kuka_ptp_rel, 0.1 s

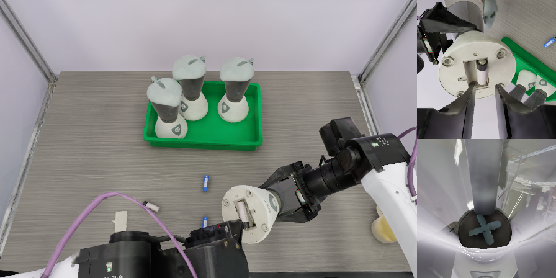R joints 10 80 77 -84 -46 73, 189 -123 253, -10 71 -69, -89 -37 -25, 61. L joints -83 84 101 -68 -14 91, 118 -38 324, 31 -56 -77, -9 79 -61, 21. Camera -3 7 850, 50 -1 -86, -1 -100 1

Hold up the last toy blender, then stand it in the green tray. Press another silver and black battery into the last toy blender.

R: GRIP(20.2)
L: PTP_REL {A1 0.45, A2 -0.72, A3 -1.95, A4 2.38, A5 0.52, A6 0.56}
L: GRIP(6.0)
